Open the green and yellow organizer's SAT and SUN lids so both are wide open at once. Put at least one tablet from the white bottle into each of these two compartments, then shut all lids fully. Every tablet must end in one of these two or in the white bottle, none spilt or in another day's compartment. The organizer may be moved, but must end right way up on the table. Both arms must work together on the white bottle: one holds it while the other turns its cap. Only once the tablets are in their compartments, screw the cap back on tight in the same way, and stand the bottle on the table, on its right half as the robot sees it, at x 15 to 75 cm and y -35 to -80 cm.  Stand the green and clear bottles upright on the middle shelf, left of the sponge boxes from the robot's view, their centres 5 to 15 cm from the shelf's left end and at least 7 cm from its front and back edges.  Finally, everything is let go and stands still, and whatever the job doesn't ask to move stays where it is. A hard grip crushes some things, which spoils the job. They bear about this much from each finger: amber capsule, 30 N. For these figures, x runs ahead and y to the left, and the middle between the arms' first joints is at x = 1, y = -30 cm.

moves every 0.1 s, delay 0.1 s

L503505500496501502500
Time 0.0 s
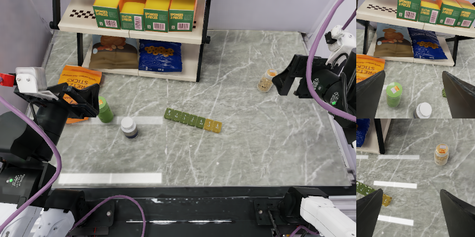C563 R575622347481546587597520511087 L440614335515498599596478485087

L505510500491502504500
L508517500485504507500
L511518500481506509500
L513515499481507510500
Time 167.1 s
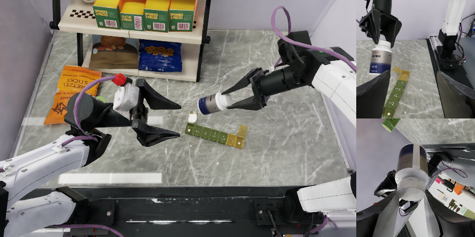C563 R535633338429570511542555428038 L504619315599485498498498400072

R514521512498500480490 L521521525500495510500
R511519509497500482490 L522527524500495512500
R511519513498500481490 L527531529501495514500
R509515510498499485490 L520529524500496512500
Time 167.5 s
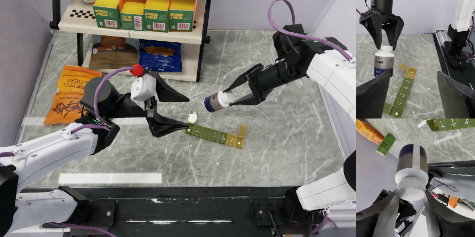C563 R538639342442580513549547427038 L511625322600495501500498400072

R510516510497500484490 L519533521501496515500
R510516511497500483490 L519536518503498517500
R510518514497500481490 L524539519504499519500
R512521517497501479490 L523548516504501521500
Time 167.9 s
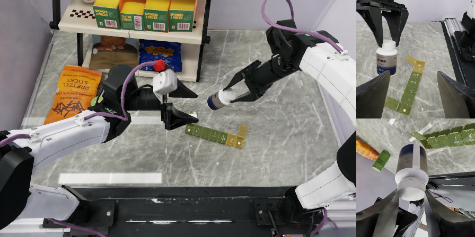C563 R539643347452587514554541427038 L516631328600506502502499400072

R514523518496502477490 L520554512504502524500
R514521515496502479490 L515549507504503522500
R515523516496502477490 L514548503505505523500
R517526517496503475490 L512550500506507523500
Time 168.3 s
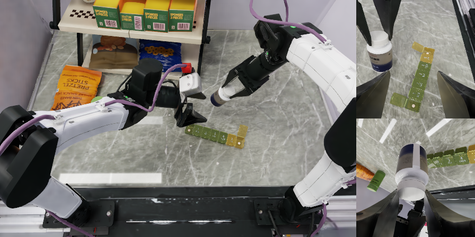C563 R542650355472595515560530426038 L524645333596528501500503400072

R515521513496502479490 L508542497505507519500
R515526510494502480490 L505543493505509520500
R515528506492502482490 L502540491505510520500
R514526505492501484490 L504534492505511518500
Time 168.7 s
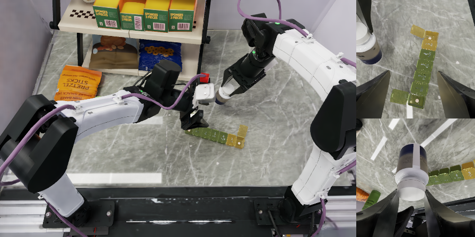C563 R544657360487598513562519424038 L527656333590544497493506400072

R511525501491500487490 L502532489505511516500
R509519496491500490490 L498530487503511515500
R508513494492500493490 L497526487503510513500
R507510493493500494490 L498521489503509511500
